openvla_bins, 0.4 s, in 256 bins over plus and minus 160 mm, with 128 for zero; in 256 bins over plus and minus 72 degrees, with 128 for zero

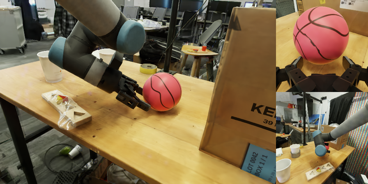R 26 25 587, 84 48 27, 3 44 -90, 85. Camera 312, 6 -89 -44

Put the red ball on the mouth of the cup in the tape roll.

156 137 122 128 129 126 254
